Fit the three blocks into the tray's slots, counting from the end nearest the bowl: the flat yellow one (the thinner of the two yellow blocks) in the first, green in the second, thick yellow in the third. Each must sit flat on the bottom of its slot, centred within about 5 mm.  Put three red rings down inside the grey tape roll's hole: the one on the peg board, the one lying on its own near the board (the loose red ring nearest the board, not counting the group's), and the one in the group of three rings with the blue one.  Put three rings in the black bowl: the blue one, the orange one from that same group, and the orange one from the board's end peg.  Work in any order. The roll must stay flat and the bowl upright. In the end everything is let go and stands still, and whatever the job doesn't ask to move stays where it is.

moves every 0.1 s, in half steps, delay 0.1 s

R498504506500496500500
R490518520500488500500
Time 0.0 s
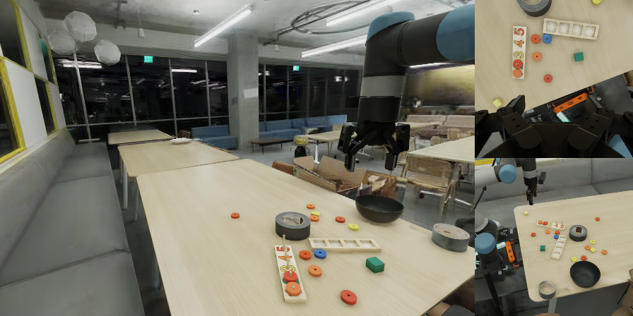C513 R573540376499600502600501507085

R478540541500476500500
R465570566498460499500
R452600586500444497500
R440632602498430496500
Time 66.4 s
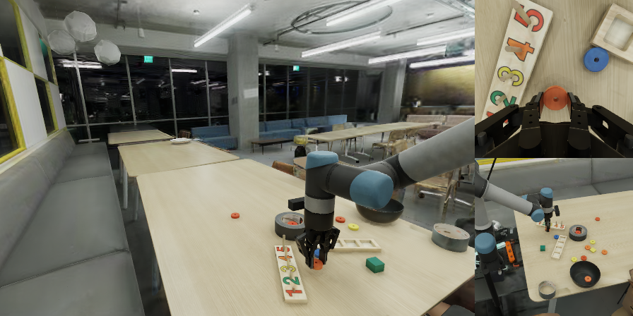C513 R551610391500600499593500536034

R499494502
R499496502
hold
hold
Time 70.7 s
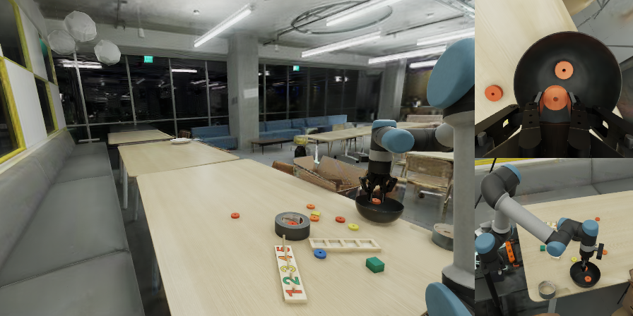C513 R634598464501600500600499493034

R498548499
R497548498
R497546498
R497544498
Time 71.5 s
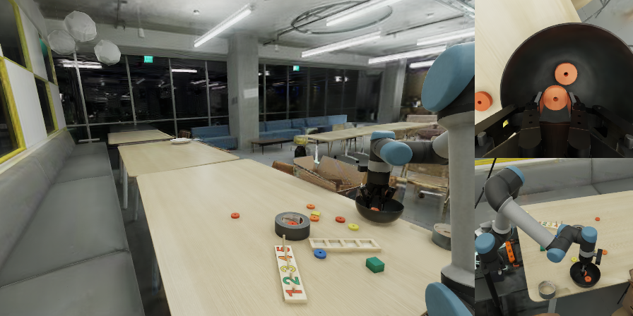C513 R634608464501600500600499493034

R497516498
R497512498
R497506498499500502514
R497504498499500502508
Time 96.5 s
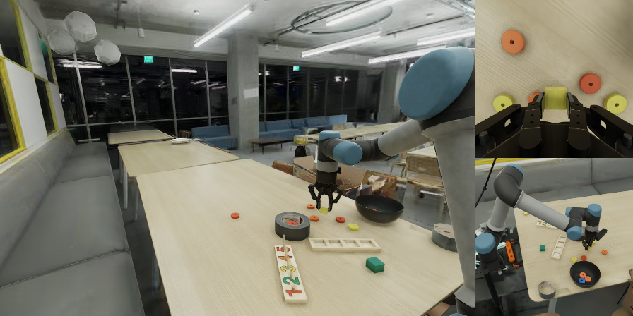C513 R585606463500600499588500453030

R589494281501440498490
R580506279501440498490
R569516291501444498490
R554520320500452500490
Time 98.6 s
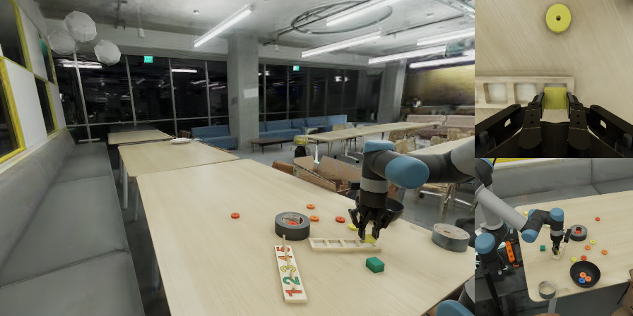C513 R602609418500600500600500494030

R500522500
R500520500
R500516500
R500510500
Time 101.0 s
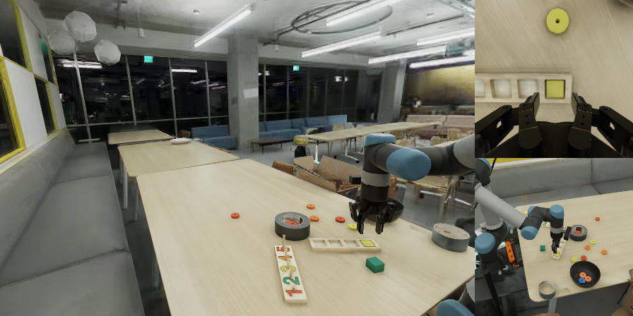C513 R603603418500600499600500494046

R498494503
R499494502
hold
hold
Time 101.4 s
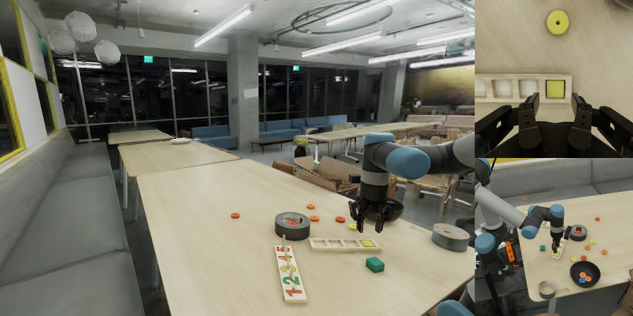C513 R602602418501600499600499494047

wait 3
R491502498
R468502496500494500500
R430502489500488500500
R383502479500478500500
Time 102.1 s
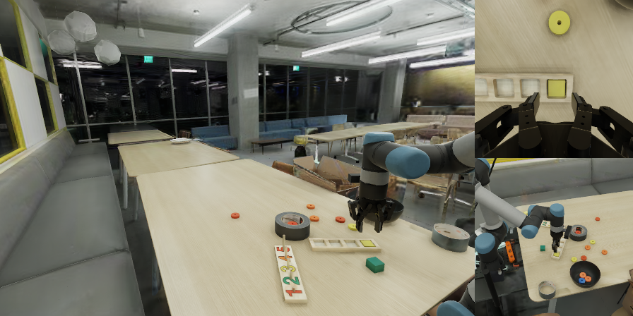C513 R601602418501600500600499495047

R337502463500470500500
R294502441500460500500
R260502412500454500500
R307502423500462500500
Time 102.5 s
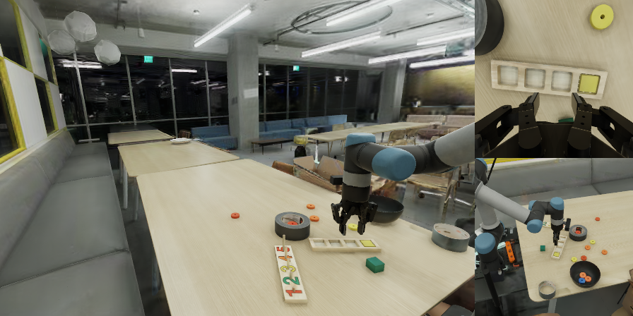C513 R583602414501600500600499506047

R291502395500460500500
R278504366500456500500
R322504387500464500500
R306504352500458500500
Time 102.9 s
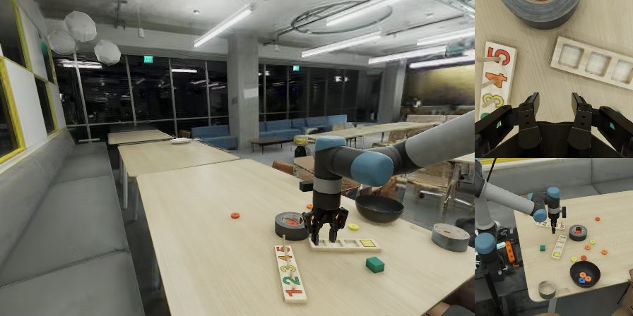C513 R558602402501600500597499524047

R300506320499456502500
R343506350499464502500
R337506318500460500500
R344508295500458500500
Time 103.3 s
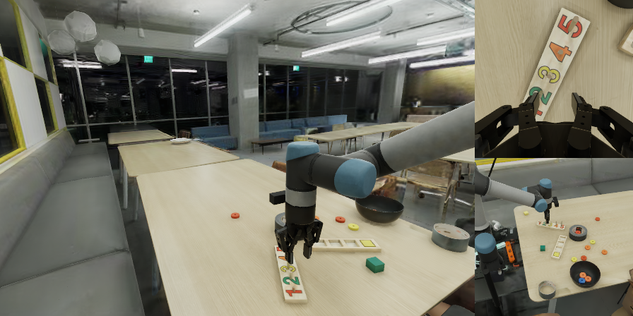C513 R535602384500600500592500540047

R379506332500466500500
R384506313500466500500
R397508308500466500500
R407508306500466500500
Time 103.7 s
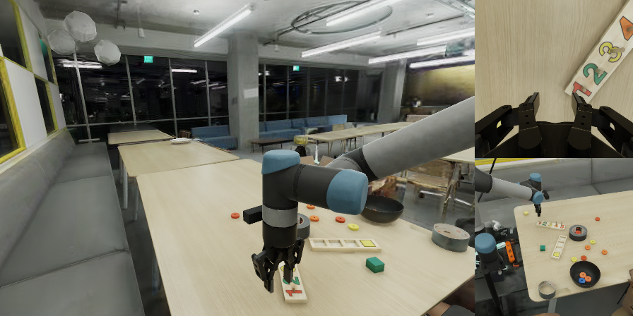C513 R519603362500600500584500553047

R423508321500470500500
R444506359500476500500
R464506405500484500500
R480504444500490500500
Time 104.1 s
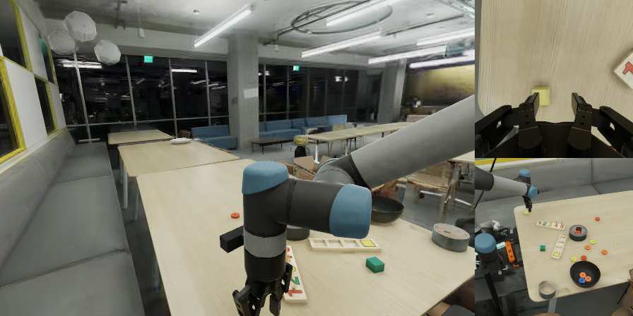C513 R509603341500600500577500564047

R489504472
R494502488
R496502495
R497502498
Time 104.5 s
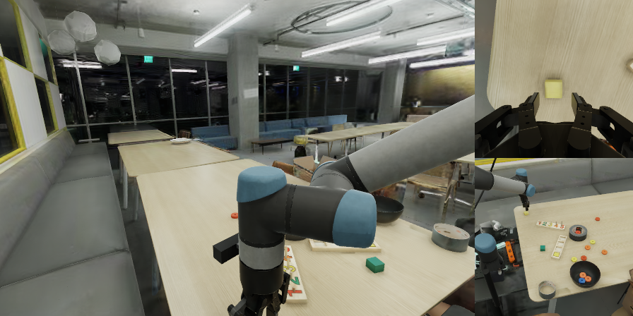C513 R508604336500600500575500566047

hold
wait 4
R500510500
R498522499
R498532499
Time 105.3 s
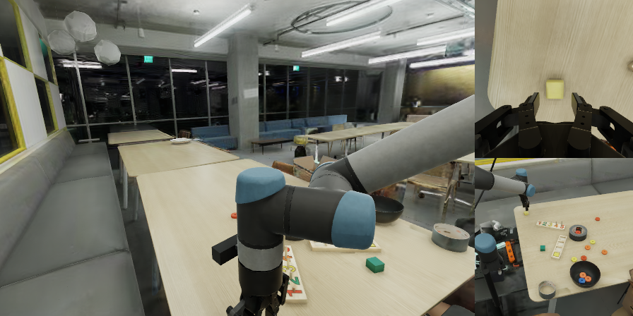C513 R507604336500600500575500566047

R498540499
R501542498
R501542498
R504538498
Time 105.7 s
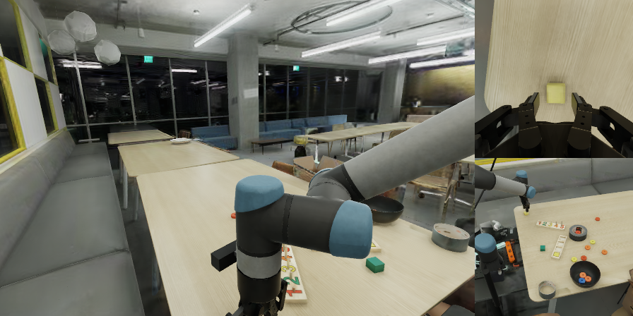C513 R506607336500600500575500566047

R504536498
R504530498
R504524498
R504518498
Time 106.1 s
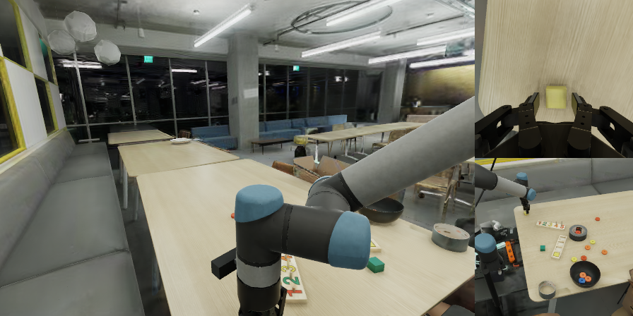C513 R506612336500600500575500566047

R504512498
R505508496
R505506496
R505504496
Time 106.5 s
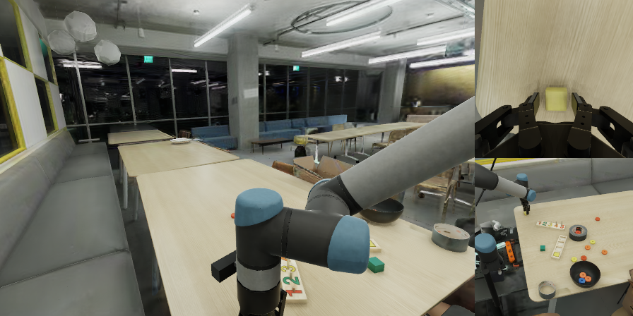C513 R506613336500600500575500566047

R504504498
R504502498500502500460
R503500500500502500460
R500498500500502500460
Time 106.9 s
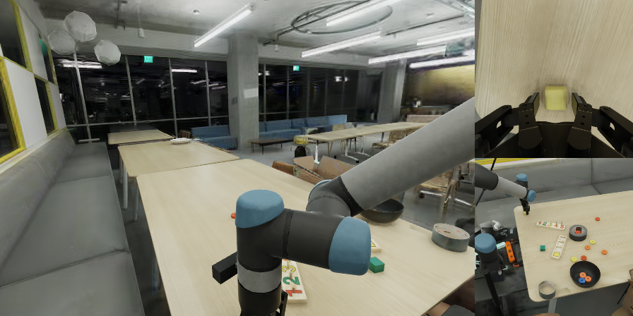C513 R507614335500600500575500566047

R500496500
R499494502500500500462
R499494502500500500471
R499486502500500500471
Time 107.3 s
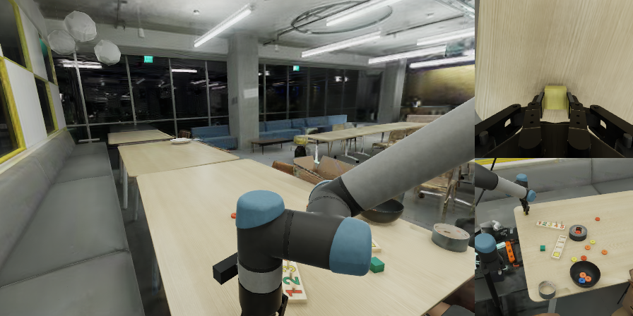C513 R507614335501600500575500566030

R497480500500500500471
R497470500
R497462500
R497456500
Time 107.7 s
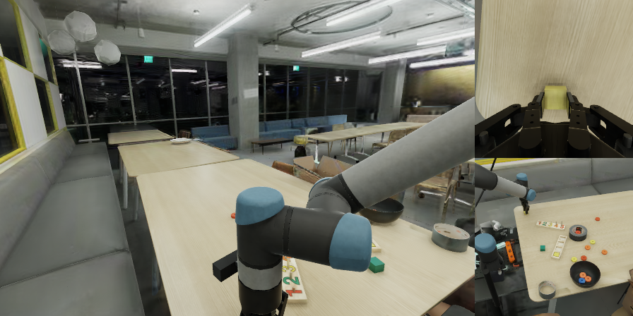C513 R507612335501600500575499566030

R499452502
R499450502
R499450502
R499450502
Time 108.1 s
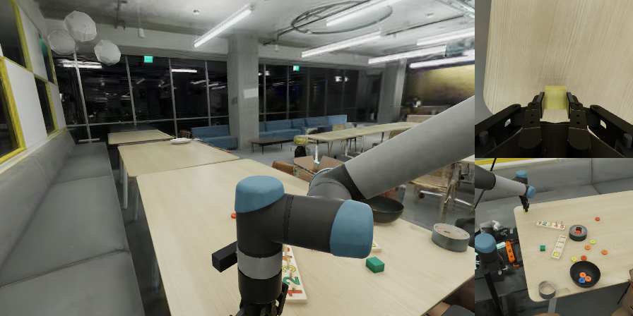C513 R507607335501600500576499566030

R497450500
R497450500
R497450500
R499460502
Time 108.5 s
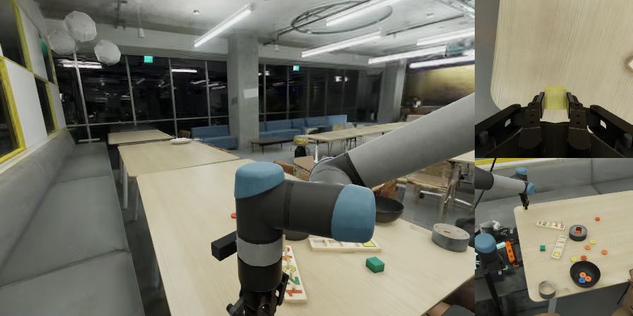C513 R507601335501600500576499566030

R499472502
R499482502
R499490502
R496494502
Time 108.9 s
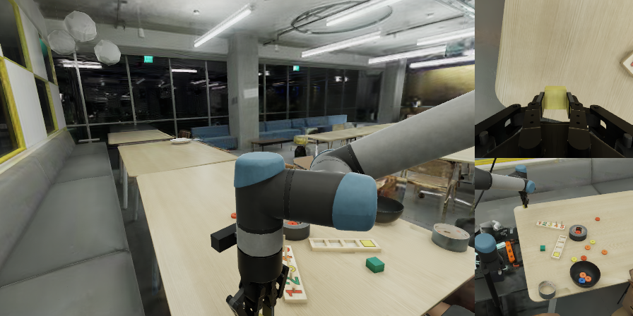C513 R507597335501600500576499566030

R497496500
R499498502
hold
hold
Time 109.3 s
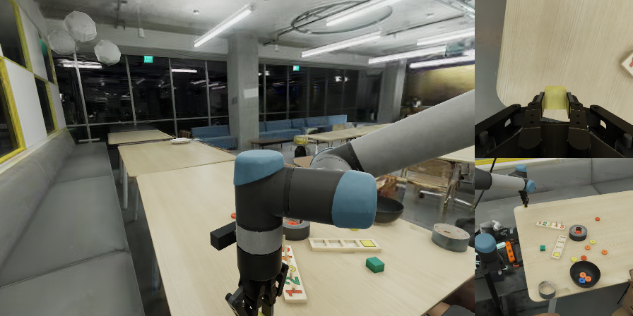C513 R507597335501600500575500566030

hold
R503502512
R510502546500508500490
R527502593500518500490
R550502652500530500490
R580502705500542500490
R613504747500552500490
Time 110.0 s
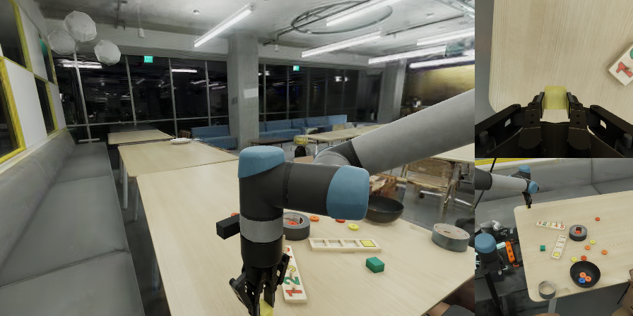C513 R509596345501600500579500561030

R598504701500542500490
R627504716500548500490
R658504724500554500490
R634504678500544500490
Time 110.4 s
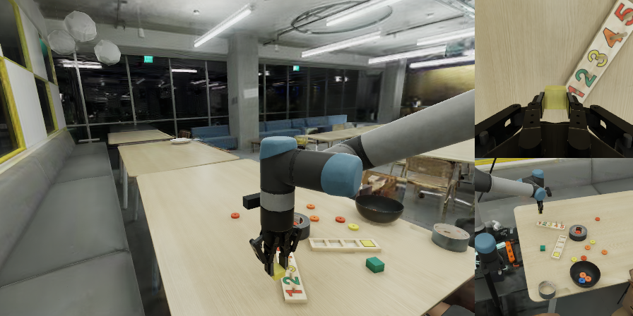C513 R522596372500600500590500544029

R666504687500550500490
R692504684500552500490
R658504643500542500490
R677506640500544500490
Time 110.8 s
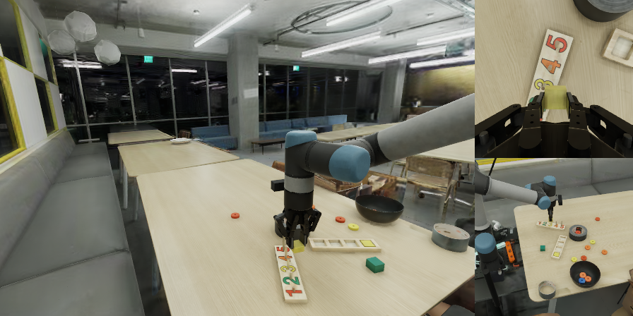C513 R541596396500600500597500524029

R686506629500546500490
R691506618500546500490
R679506599500542500490
R642504571500532500490
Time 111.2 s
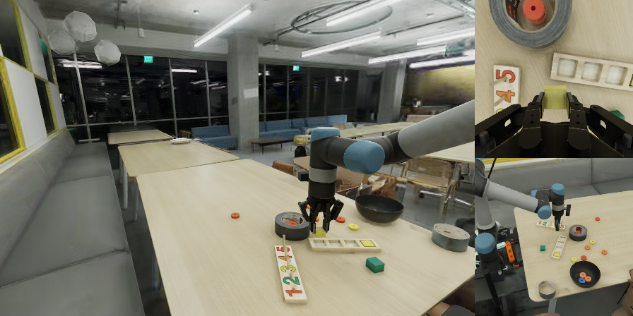C513 R562597413500600500600500506029

R596504543500522500490
R556504522500512500490
R530504510500506500490
R515504504
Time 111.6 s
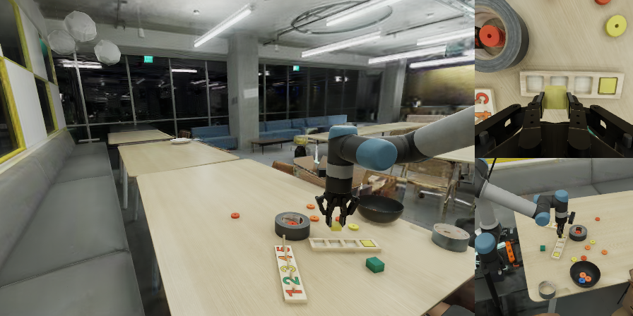C513 R576597419500600500600500495029

R507504500
R504504498
R501504498
hold
